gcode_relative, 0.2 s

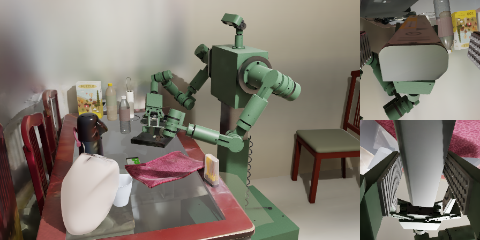R 468 -58 185, 25 77 -58, -96 15 -22, 40. L 479 8 196, -8 -95 -30, 98 -13 16, 85. Camera 943 1678 878, -32 -88 -34, -94 34 0

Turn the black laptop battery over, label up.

T1 G91 G1 X0.0 Y0.0 Z0.0 A0.0 B0.0 C0.0 S0.0
T2 G91 G1 X-0.3 Y-0.2 Z-0.3 A0.0 B-0.1 C0.1 S84.6
